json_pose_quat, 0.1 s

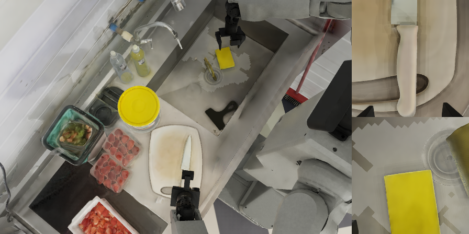R 478 -353 149, -32 35 -88, 75 66 -1, 88. L 270 333 309, 16 -30 -94, -87 -49 1, 53. Camera 319 330 1499, 12 -18 -98, -82 -58 0
{"right": {"position": [0.478, -0.353, 0.149], "rotation": [0.224, -0.398, -0.884, -0.097], "gripper": 0.088}, "left": {"position": [0.270, 0.333, 0.309], "rotation": [0.091, 0.850, -0.498, 0.147], "gripper": 0.053}}

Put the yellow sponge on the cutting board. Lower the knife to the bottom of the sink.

{"right": {"position": [0.480, -0.353, 0.138], "rotation": [0.224, -0.394, -0.886, -0.098], "gripper": 0.090}, "left": {"position": [0.273, 0.330, 0.302], "rotation": [0.090, 0.850, -0.497, 0.150], "gripper": 0.054}}
